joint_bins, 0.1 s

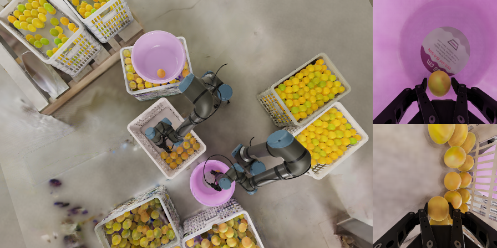R joints -68 -123 -103 -40 124 -175, 566 -59 43, -18 54 -82, -26 78 57, 55. L joints -67 -72 -154 -45 90 -17, 267 276 31, 0 0 -100, 64 -76 0, 68. Camera 403 -102 1473, -4 -7 -100, -93 37 1

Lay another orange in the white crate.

128 128 128 128 128 128 59 128 128 128 128 128 128 185
